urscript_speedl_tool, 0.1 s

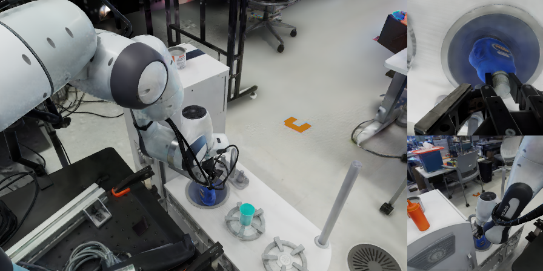R 12 853 723, 11 99 13, -82 1 57, 24. Camera 913, 0 66 75, 100 0 0

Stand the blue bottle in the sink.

speedl(in_tool([0.000, 0.000, 0.000, 0.00, -0.05, -0.01]), a=5)
rq_move(103)
